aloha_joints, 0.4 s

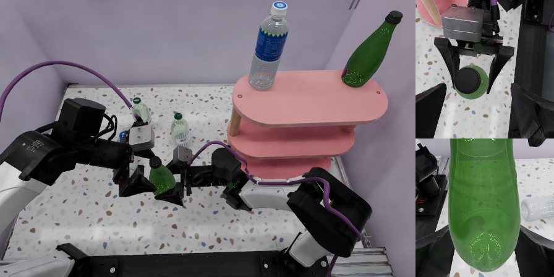R joints 46 93 36 55 -44 0, 198 77 181, -1 100 -2, 100 1 -3, 66. L joints -31 68 75 -56 42 31, 186 78 289, 8 -83 -55, -99 -15 8, 86. Camera -84 -36 838, 55 -3 -84, -4 -100 2
[-0.539, 1.180, 1.317, -0.975, 0.730, 0.546, 1.00, 0.808, 1.616, 0.633, 0.952, -0.769, -0.005, 0.77]

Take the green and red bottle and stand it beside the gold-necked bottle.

[-0.297, 1.173, 1.540, -1.274, 0.872, 0.770, 1.00, 0.807, 1.612, 0.646, 0.930, -0.769, -0.014, 0.29]
